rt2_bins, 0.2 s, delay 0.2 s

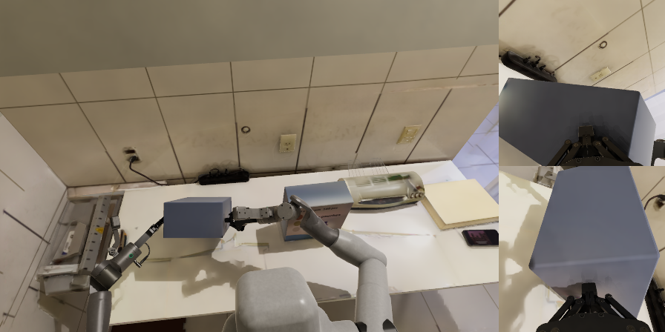R 434 123 257, 23 87 -45, 90 -1 44, 0. L 465 363 260, 80 -60 -8, -25 -46 85, 0. Camera -71 56 1129, 66 -4 -75, -9 -100 -3

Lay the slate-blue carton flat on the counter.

0 120 128 123 131 130 128 255 119 129 123 128 129 129 255
